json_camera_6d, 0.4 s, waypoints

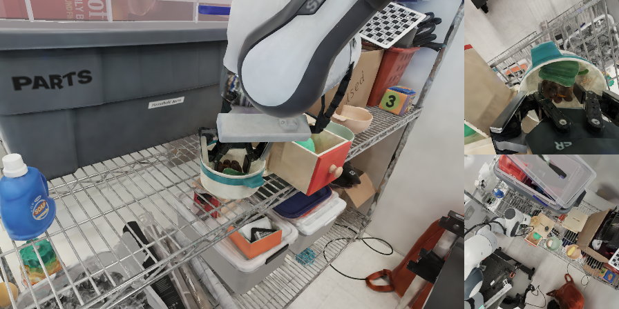R -4 30 577, -15 75 64, -96 3 -26, 60. Camera 353, 10 -85 -51
{"arm": {"position": [-0.004, 0.030, 0.577], "rotation": [0.220, 0.656, -0.722, -0.964, 0.032, -0.264], "gripper": 0.060}}

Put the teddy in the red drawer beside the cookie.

{"arm": {"position": [-0.004, 0.026, 0.581], "rotation": [0.210, 0.663, -0.719, -0.966, 0.030, -0.255], "gripper": 0.060}}
